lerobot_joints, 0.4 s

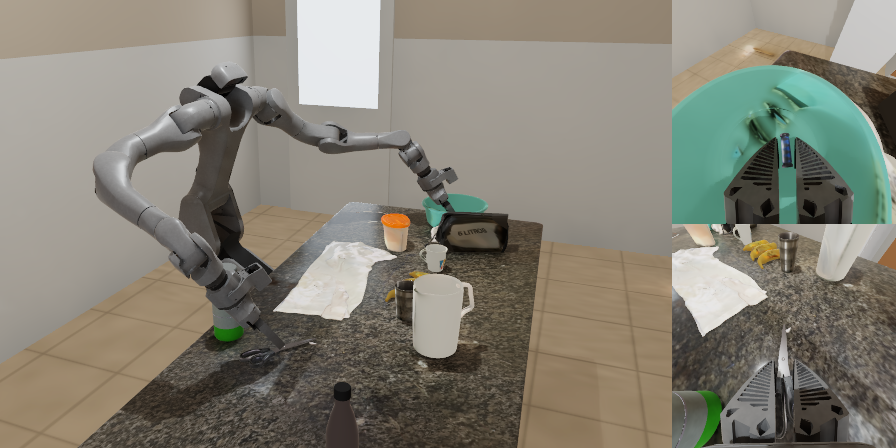R joints -123 -72 36 -87 31 -8 60, 372 -476 37, 36 44 -82, 78 -63 0, 32. L joints 37 47 11 -61 -68 57 28, 645 601 29, 50 27 -82, 49 -87 0, 29. Camera 970 -1665 829, -32 88 -34, 94 34 0
{"right_j1.pos": -123.3, "right_j2.pos": -72.2, "right_j3.pos": 36.1, "right_j4.pos": -87.0, "right_j5.pos": 31.3, "right_j6.pos": -8.3, "right_j7.pos": 59.8, "right_grip.pos": 27, "left_j1.pos": 37.3, "left_j2.pos": 46.9, "left_j3.pos": 11.0, "left_j4.pos": -60.8, "left_j5.pos": -67.7, "left_j6.pos": 56.7, "left_j7.pos": 27.5, "left_grip.pos": 24}

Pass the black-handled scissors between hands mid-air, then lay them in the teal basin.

{"right_j1.pos": -120.2, "right_j2.pos": -73.0, "right_j3.pos": 32.5, "right_j4.pos": -87.1, "right_j5.pos": 31.2, "right_j6.pos": -8.7, "right_j7.pos": 59.3, "right_grip.pos": 28, "left_j1.pos": 37.3, "left_j2.pos": 46.9, "left_j3.pos": 11.0, "left_j4.pos": -60.8, "left_j5.pos": -67.7, "left_j6.pos": 56.7, "left_j7.pos": 27.5, "left_grip.pos": 26}
